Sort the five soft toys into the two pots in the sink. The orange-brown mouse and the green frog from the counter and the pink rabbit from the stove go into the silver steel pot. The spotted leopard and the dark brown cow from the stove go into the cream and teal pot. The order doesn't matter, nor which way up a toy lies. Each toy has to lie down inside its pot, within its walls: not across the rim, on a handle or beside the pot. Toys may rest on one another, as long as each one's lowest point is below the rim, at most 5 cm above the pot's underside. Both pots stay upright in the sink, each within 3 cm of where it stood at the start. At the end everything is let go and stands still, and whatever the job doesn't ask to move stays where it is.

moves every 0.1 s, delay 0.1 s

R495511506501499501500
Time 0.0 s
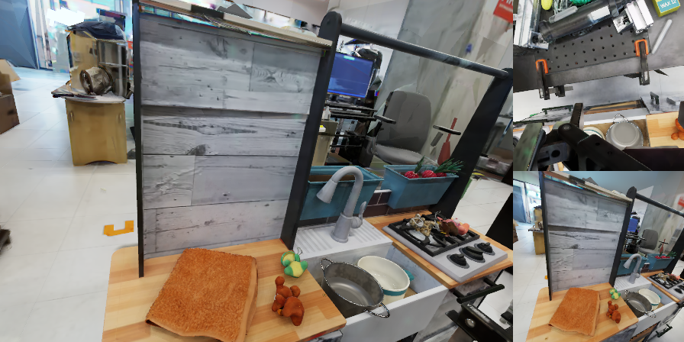C523 R578492304524594476405518475090e629383232

R491522512503498502500
R486533518504497503500
R484540521504496503500
R484543523505496503500
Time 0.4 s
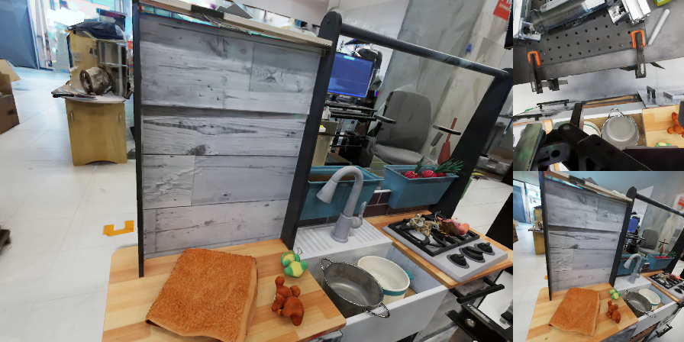C523 R575499308521595479405515474090e627384236

R483543524505495503500
R483543525505495503500
R482542525505495503500
R482541525505496503494
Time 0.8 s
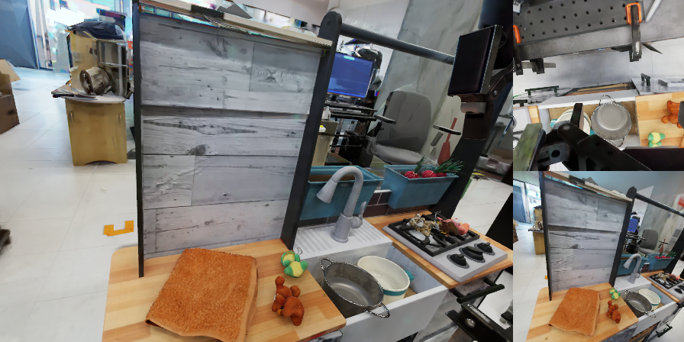C523 R571510314518597484405513471090e624385243

R482541525505496504494
R481541525506496504495
R481541527506496503500
R482541527506497503500
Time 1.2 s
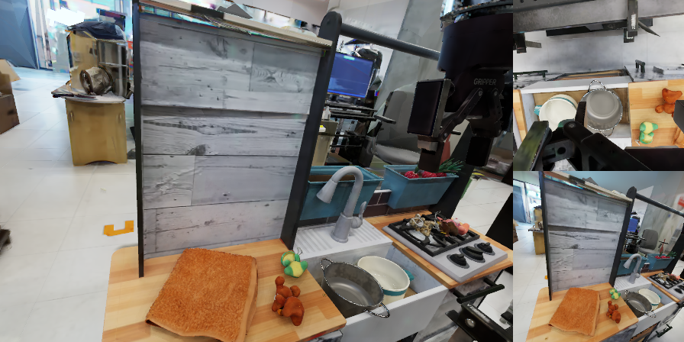C523 R565524320514599490406510467084e619388253

R481541528505498503500
R481541530505498503500
R480542531506498503500
R479543531506497504500
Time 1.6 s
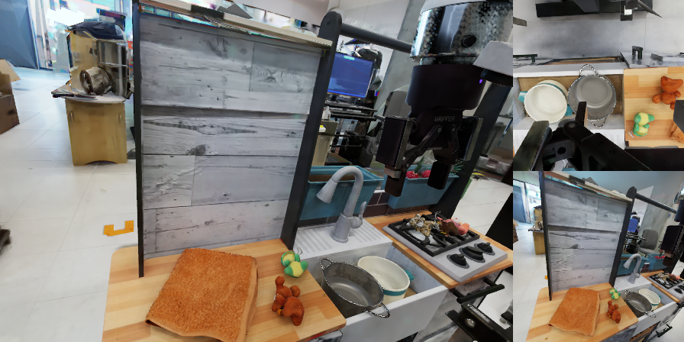C523 R562534325510599495407508464083e616393262

R478543530506497504500
R478543530506497503495
R477543530506498503495
R477543530506498503500
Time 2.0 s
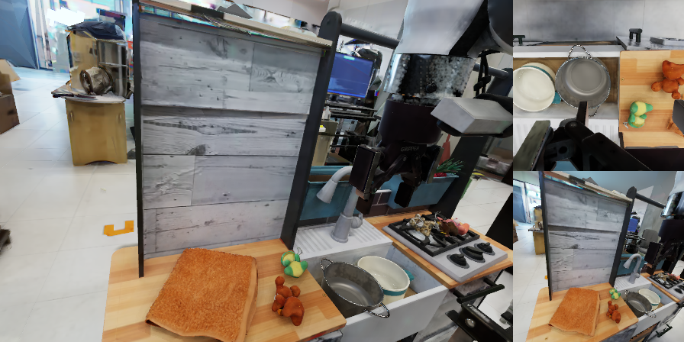C523 R557546332506600500408505461080e612399271

R477543530506497504500
R477544531506497504500
R477544531506497503500
R477544531507497503500
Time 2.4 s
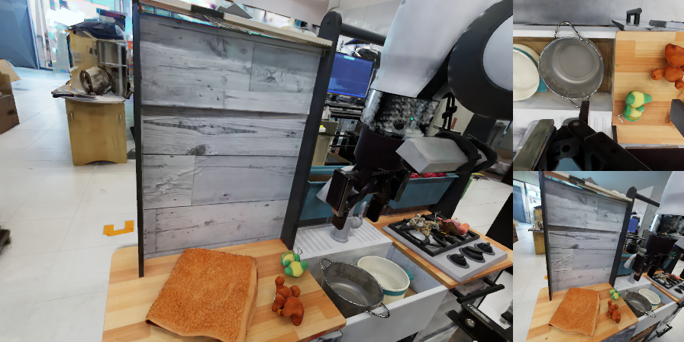C523 R551559339501600505409503458078e606409280

R477544531507497503500
R478542530507497503500
R480538528506498503500
R482532525506498503500
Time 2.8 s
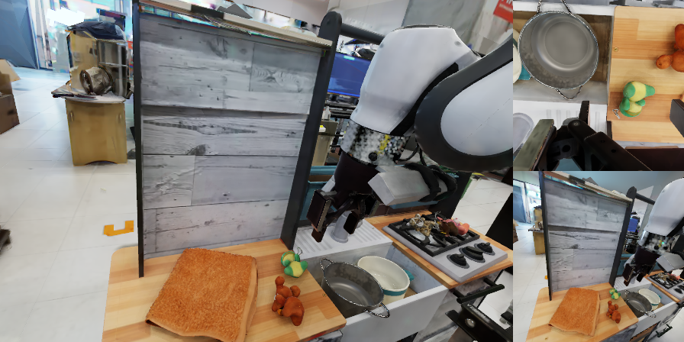C523 R546571345497599510411501455078e601419286

R486522520505499502500
R488517518504499501495
R489514516504500500495
R489512516504500500500
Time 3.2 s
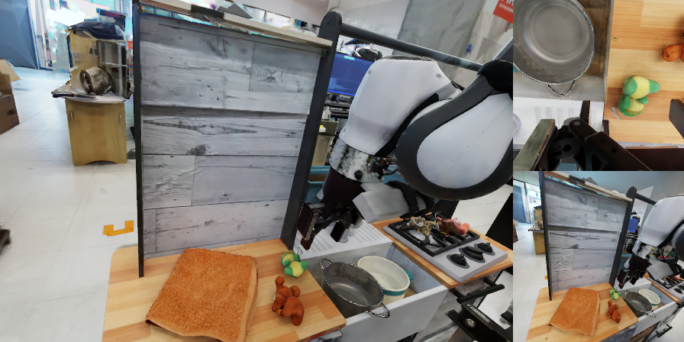C523 R544577349494599512411501454075e598425289

R490512515503500500500
R491511513503500500500
R492511513503500500500
R492510513503499501500
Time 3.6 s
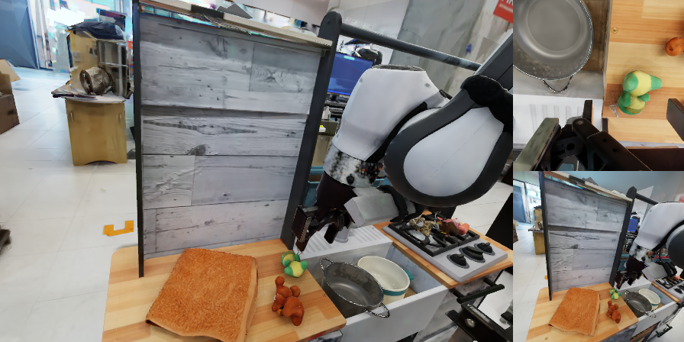C523 R542580351494599513411501454073e597429290

R492510512503499501500
R493508511503499500500
R495506510
R496503509
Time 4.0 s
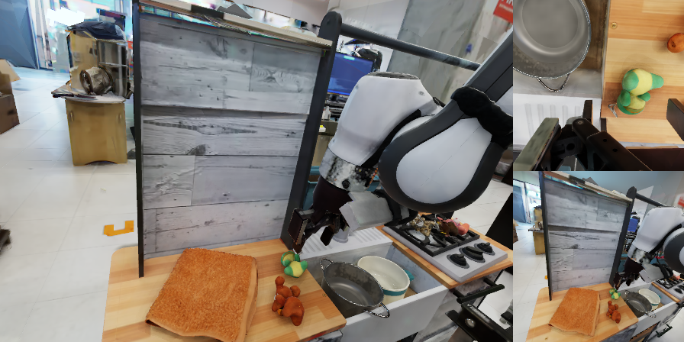C523 R541582352493599513411500454073e596431291

R496502508
R496501507
R497501506
R498501504
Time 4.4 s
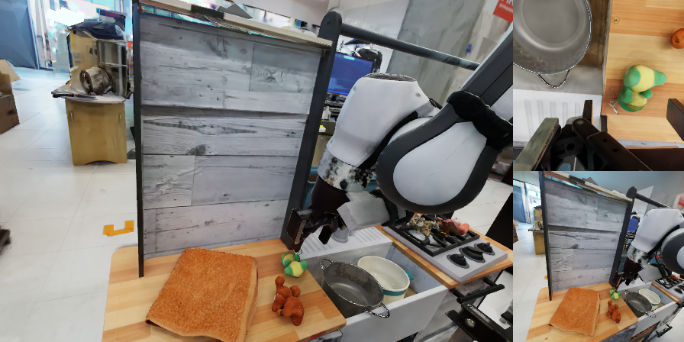C523 R541582353494599515412501453073e596432291

R499501502
hold
hold
hold
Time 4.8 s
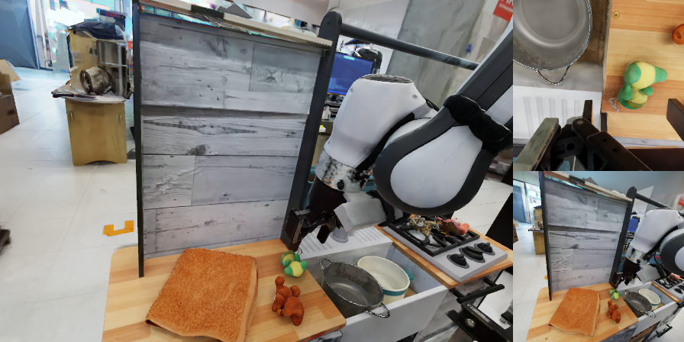C523 R540583354494599516412502453073e595433291

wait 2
R496502499497508500495
R492504498495515500495
R490507497492521499491
R487510495490524498495
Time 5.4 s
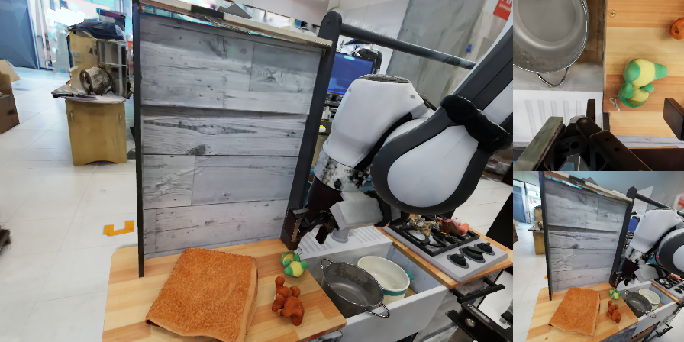C523 R539583355495599515407501463067e594434291

R487512494489525498493
R487514494488526499500
R491517494488525499500
R493520495489523499500
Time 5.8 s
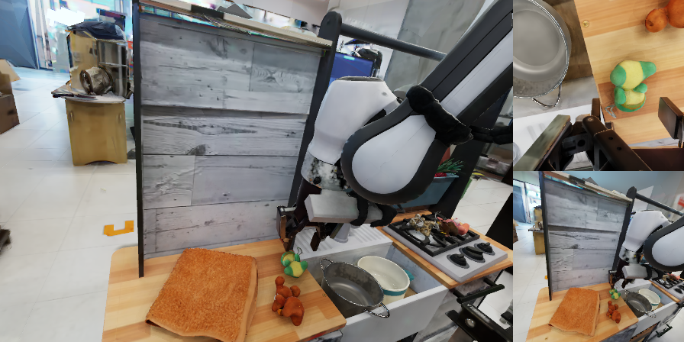C523 R537586354499600507401499487060e592438292

R495522496491516499500
R496521496493510500500
R496519495495505500500
R496515494496503500500
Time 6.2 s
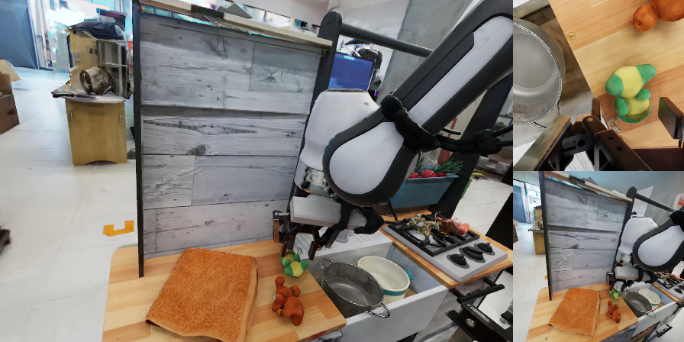C523 R536591354500600503400500498060e591442293

R496512495496502500500
R496510495496502500500
R496509496496502501500
R496509495496502501500
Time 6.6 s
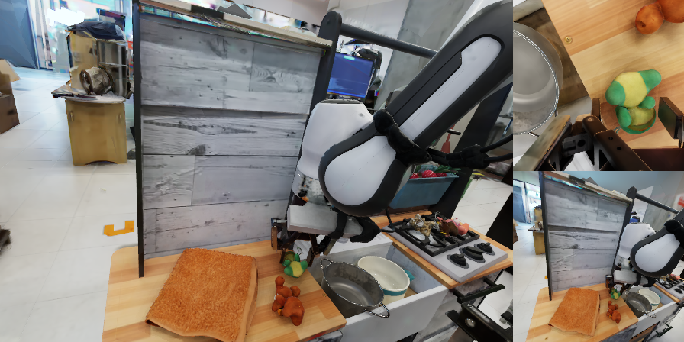C523 R536596354500600503400500499060e591446294

R496506495497502501460
R496504495497502501460
R496501495497502501460
R496500496497501501460
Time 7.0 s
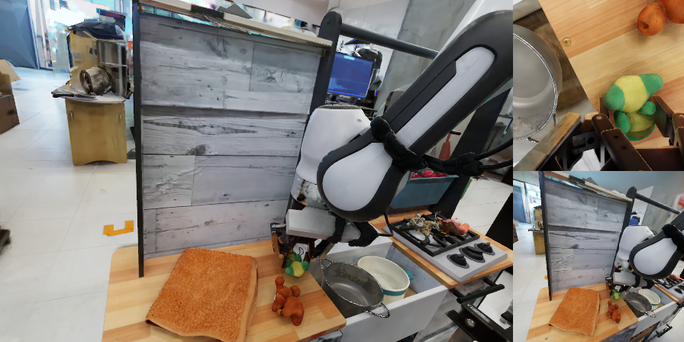C523 R536597354500600502400500500042e591448294

R496500496497501501463
R496500495497501501471
R497500495497501500471
R499500496497500500471
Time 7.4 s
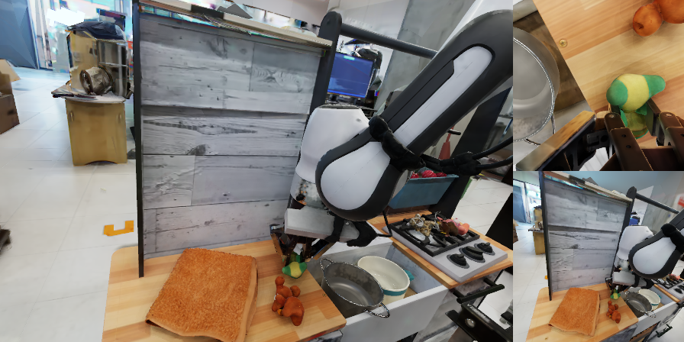C523 R535597354499600502400499501028e590448294

R500500498
hold
hold
hold
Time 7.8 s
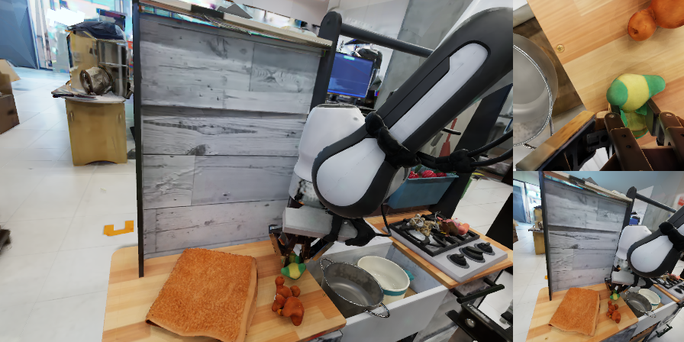C523 R535597353500600500400500502028e590448294

hold
hold
hold
hold
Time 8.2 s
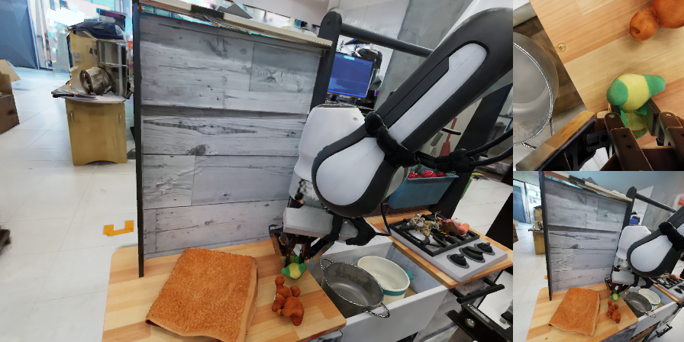C523 R535597353500600499400500501028e590448294

hold
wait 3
R502487499
R503474499
R514466498
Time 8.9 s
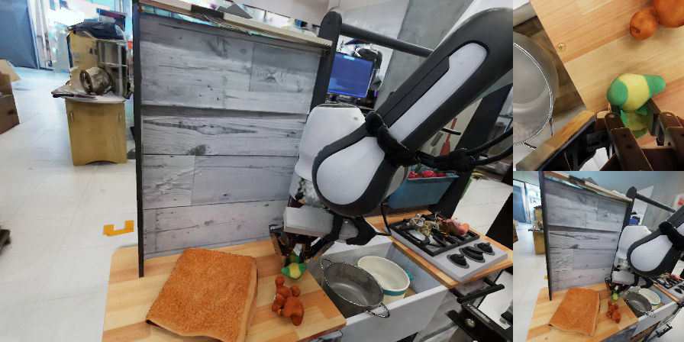C523 R535597353499600499400499501028e591447294

R527460495
R542466491
R551474487
R555483485
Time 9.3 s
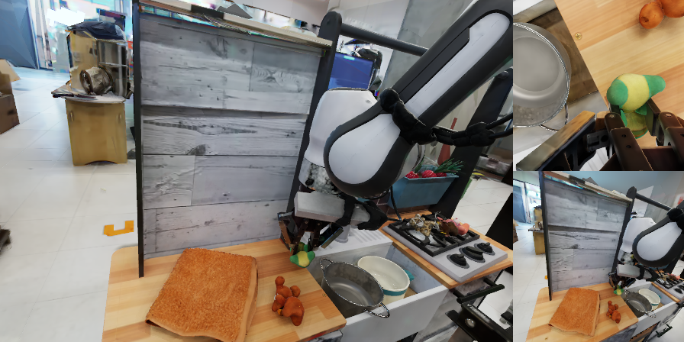C523 R540590355499600499400499501028e594441294

R555490485
R553497485
R552501486
R546511488
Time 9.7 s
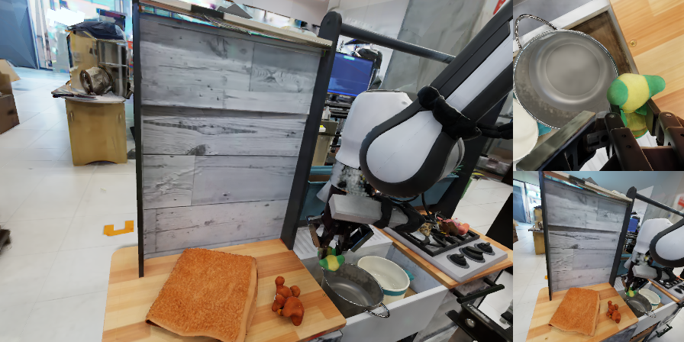C523 R555589352500600497400500502028e600436296

R540518490503499500490
R527525493503499500490
R515529496503498500490
R507530498503498500490
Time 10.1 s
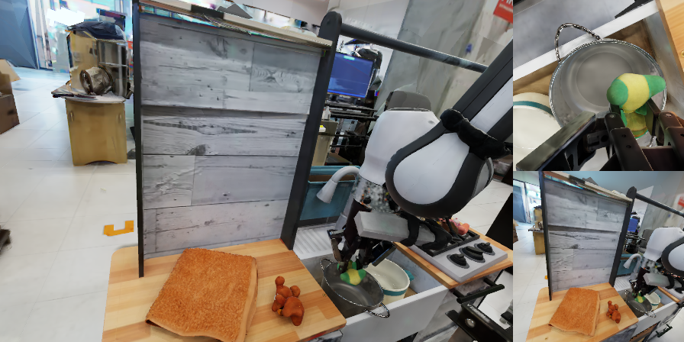C523 R566595350500600497400500503028e604437298

R502521501504498500490
R501518505504498500490
R500515507504498500490
R500514507504499500490
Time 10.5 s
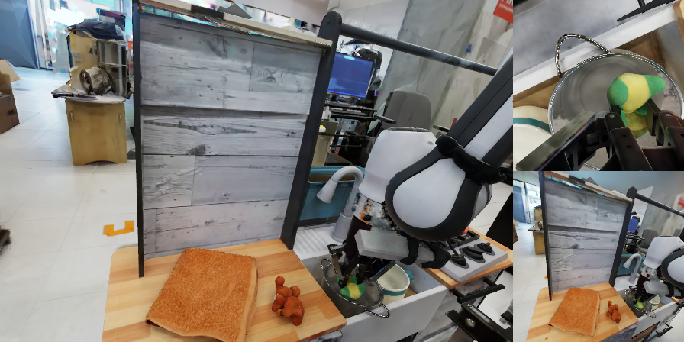C523 R567602348499600496400499502028e603442300

R501513507504499500490
R501513506504499500490
R501512506504498500490
R501512506504498500490
